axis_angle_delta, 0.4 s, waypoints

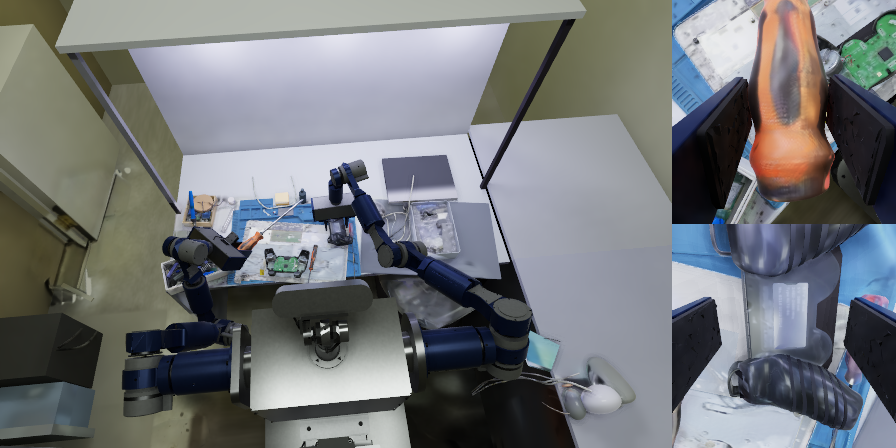R 532 -56 42, 7 0 -100, 7 -100 0, 64. L 418 248 130, 37 -37 -85, -71 -71 0, 38. Camera -172 -12 1258, 50 -3 -86, -9 -100 -1

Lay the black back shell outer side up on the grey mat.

right position: 0.0 -0.2 -2.5; rotation: -0.24 0.94 -0.24 0.1; gripper: 6.4
left position: 0.0 0.0 0.0; rotation: -0.12 -0.53 0.84 0.1; gripper: 0.4
